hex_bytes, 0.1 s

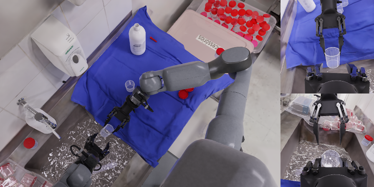R -149 1119 236, -63 53 -57, -77 -31 56, 47. L -171 1100 190, 18 75 64, 72 34 -60, 66. Camera 1498, 0 94 35, 100 0 0

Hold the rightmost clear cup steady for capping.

8008008008008008007DB7FF7E78058197FF7E8421
